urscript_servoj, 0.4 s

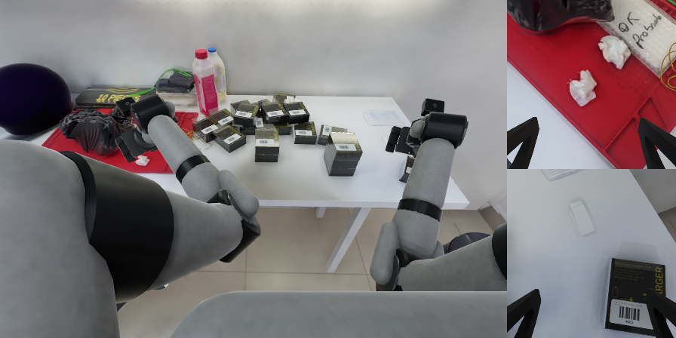R joints -5 -7 24 -115 -22 73 -17, 594 -374 105, 66 -26 -70, -37 -93 0, 90. L joints -19 -29 41 -98 -31 63 4, 605 369 95, 48 44 -76, 67 -75 -1, 84. Torso joints 679. Base. Camera 64 63 562, 70 0 -72, 0 -100 0
servoj([-0.0913, -0.1284, 0.4210, -2.0068, -0.3916, 1.2765, -0.2903]) # right
rq_move(1) # right
servoj([-0.3328, -0.5044, 0.7117, -1.7109, -0.5389, 1.0987, 0.0770]) # left
rq_move(16) # left
set_torso([0.679])
set_base([0.000, 0.000, 0.0000])

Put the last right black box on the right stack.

servoj([-0.1024, -0.1541, 0.5086, -1.9184, -0.3916, 1.1894, -0.2552]) # right
rq_move(0) # right
rq_move(14) # left
set_base([0.000, 0.000, -0.0002])
